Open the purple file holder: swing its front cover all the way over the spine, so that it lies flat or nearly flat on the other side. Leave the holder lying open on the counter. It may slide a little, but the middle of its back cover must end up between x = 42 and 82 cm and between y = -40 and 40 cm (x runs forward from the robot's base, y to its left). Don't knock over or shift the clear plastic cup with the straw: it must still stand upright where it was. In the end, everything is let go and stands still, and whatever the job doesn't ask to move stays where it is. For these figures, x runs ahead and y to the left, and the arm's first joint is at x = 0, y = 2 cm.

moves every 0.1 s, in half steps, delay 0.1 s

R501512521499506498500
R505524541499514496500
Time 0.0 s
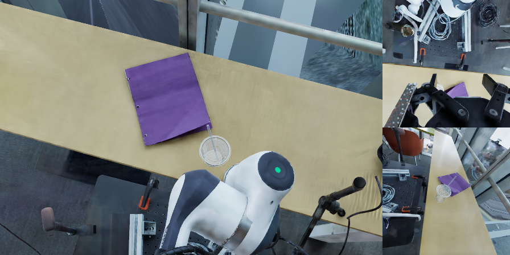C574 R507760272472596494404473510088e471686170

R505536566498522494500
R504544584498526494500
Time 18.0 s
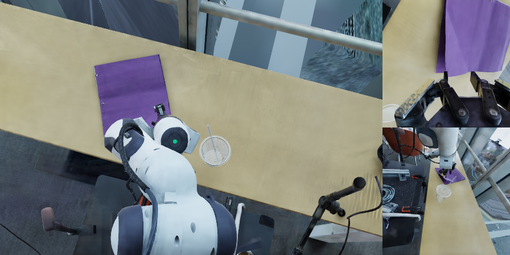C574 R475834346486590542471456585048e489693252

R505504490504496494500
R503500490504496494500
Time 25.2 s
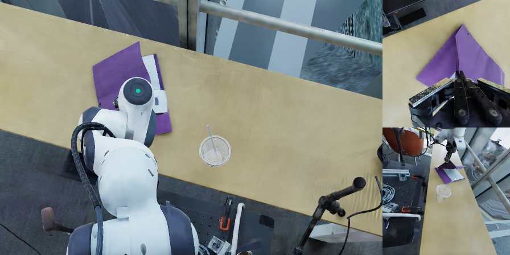C574 R451822346483598513423478560002e471687246

hold
hold
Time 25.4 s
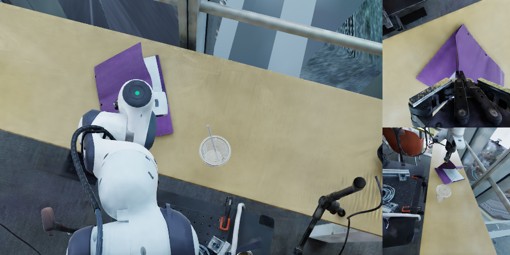C574 R451822345484598513423479560002e472687245

R497502503
R498504505
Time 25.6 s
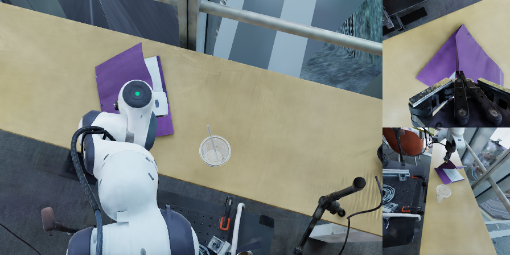C574 R451821345484598514423479560002e472686245

R497504503
R498504505
R498504505
R498504505
R498504505
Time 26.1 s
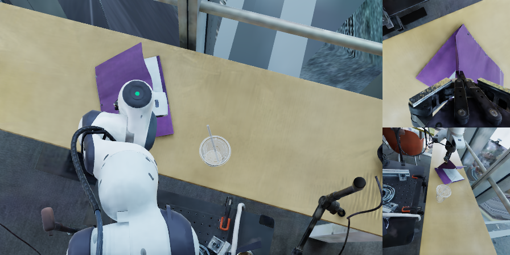C574 R451821345484598514423479560002e472686245

R500504504
R500504504
R500504504
R500502504
R500502504
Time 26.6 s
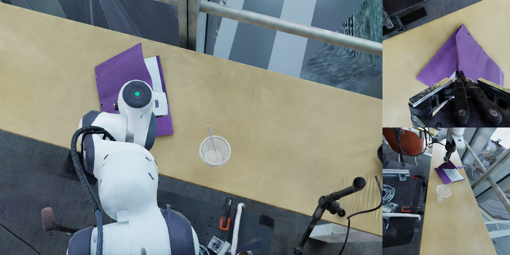C574 R451822345484598514423479560002e472687245

R500500504
R500498504
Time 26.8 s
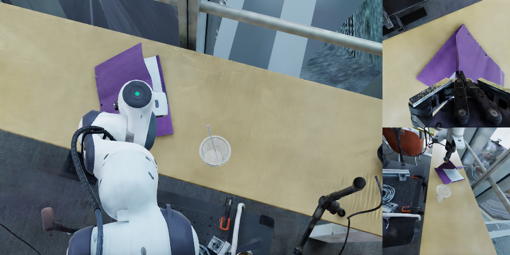C574 R451822345484598513423479560002e472687245

hold
hold
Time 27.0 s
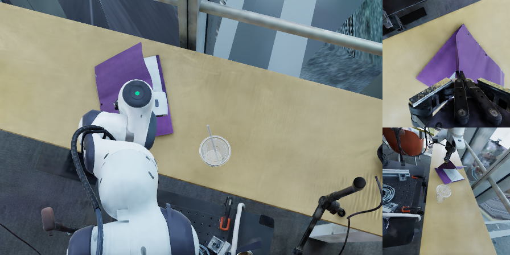C574 R451822346484598514423479560002e472687245

hold
hold
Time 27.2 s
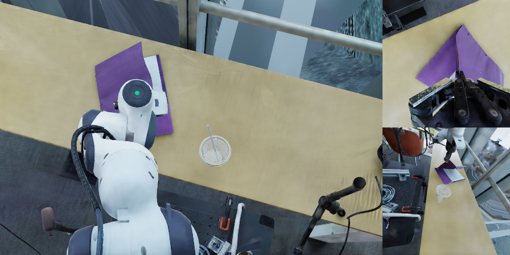C574 R451822346484598514423479560002e472687245

hold
R487490494504498492498
R478478491509496484498
R456466486516492475498
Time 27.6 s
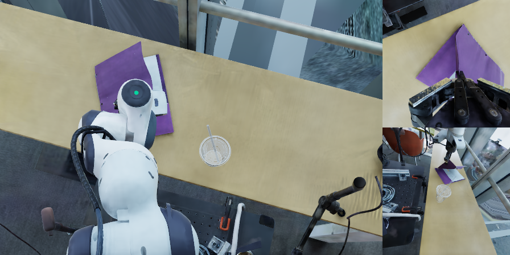C574 R451821346485598514422480559002e471687245

R442452477520490467498
R429446464522488462498
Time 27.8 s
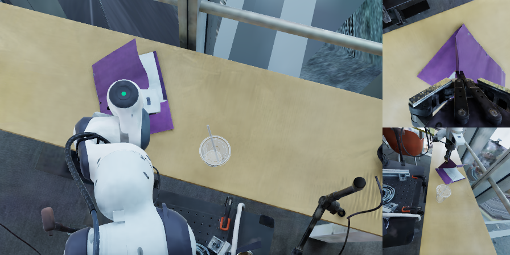C574 R448820347492598517419484556002e470686244

R426444457524486461498
R425450453523486459498
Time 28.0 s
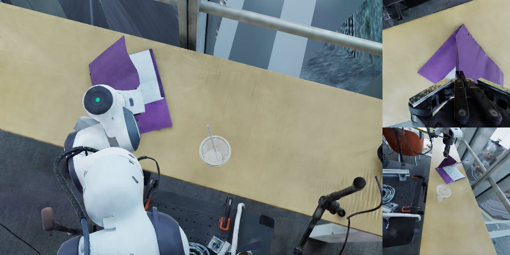C574 R442817346502597523415490552002e467685242

R429458452521486458498
R430466456517486455498
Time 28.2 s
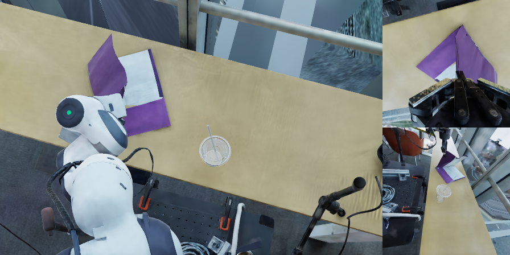C574 R435814344511595529412496547002e465684239

R428470461517484455498
R425478470517484453498
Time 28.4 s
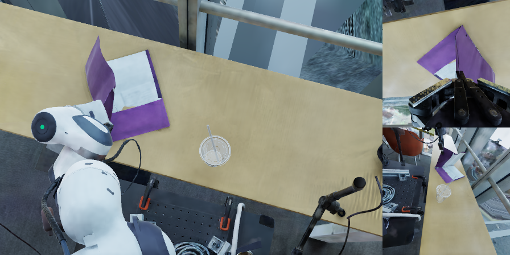C574 R429812341521592534410504543002e462684237

R422484474514482452498
R418498479512484451498
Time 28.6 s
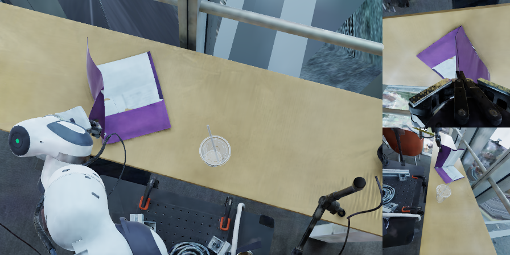C574 R424810338530587539409514538002e459684236

R415508483512484451498
R414522487509486450498
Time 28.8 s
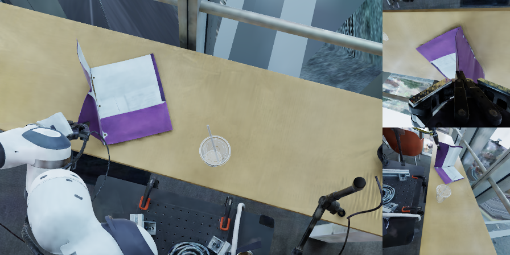C574 R418809336538581544409524534002e455685236

R415530489508488448498
R420534491508494446514
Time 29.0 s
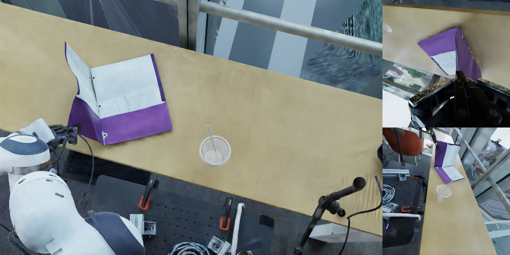C574 R412810334547575548412535532002e449688239

R423538493508496446500
R417536501501496446526
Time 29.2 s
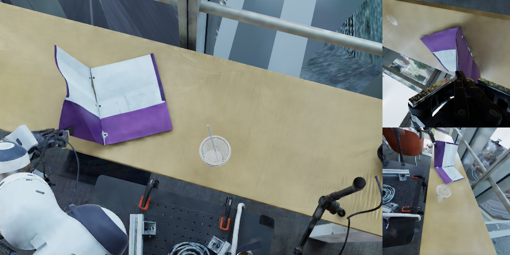C574 R406812333555567550417546531008e442692242

R409532508494496449517
R407540513483494466540
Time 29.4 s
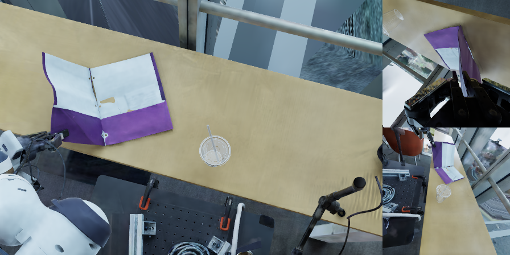C574 R401814332563558552423556531019e434699245

R406548518473494480538
R415554517467496493529
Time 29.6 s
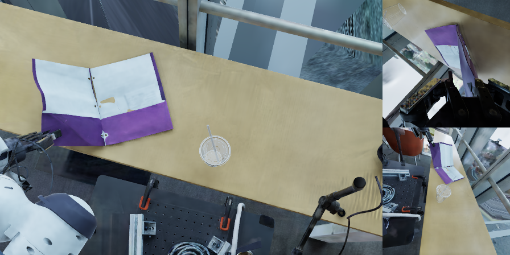C574 R394817334566554552427562528036e428705247

R431566504471498498521
R440578494476500498511
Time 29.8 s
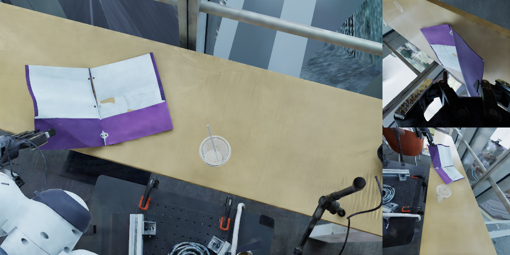C574 R388821336566556551427564523054e424711250

R449588483480502499500
R461572480484502497500
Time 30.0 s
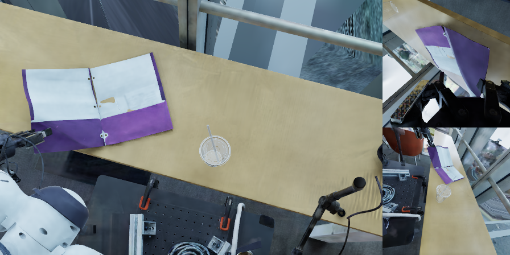C574 R384826337565558549427565521062e422716252

R467566480486502497500
R471558481489502498500
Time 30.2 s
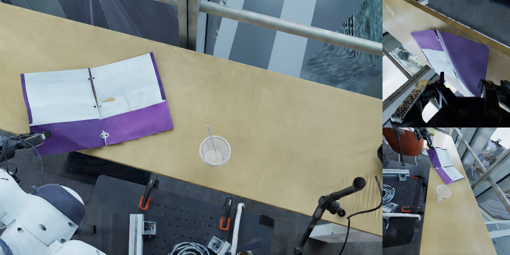C574 R382832336565559548427565520061e420720253

R475552479490502497500
R478546481490500497500
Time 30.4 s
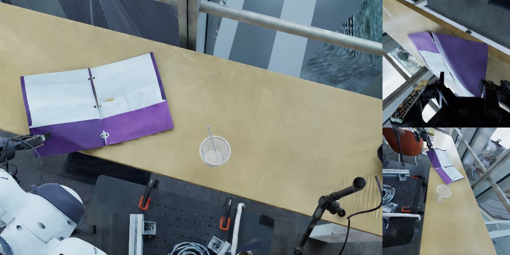C574 R380836336565559547427565519061e418724254

R482536479492500496500
R484530480493502498500
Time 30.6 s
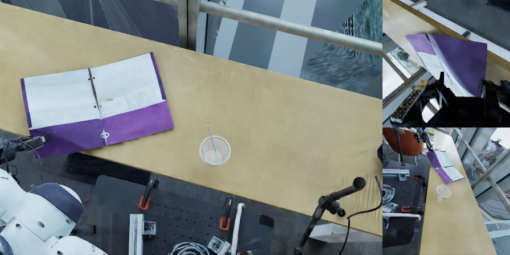C574 R379839336565559547427566519061e417726255

R485524482493502498500
R487522483493502498500
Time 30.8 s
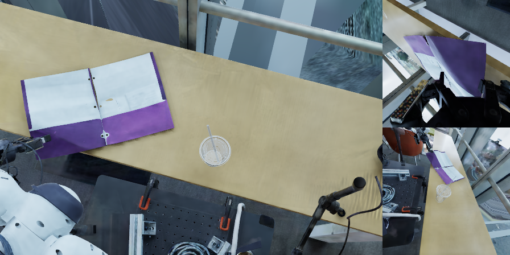C574 R379841336565559547427566518061e416728255

R489522483495502498500
R489522483495502498500
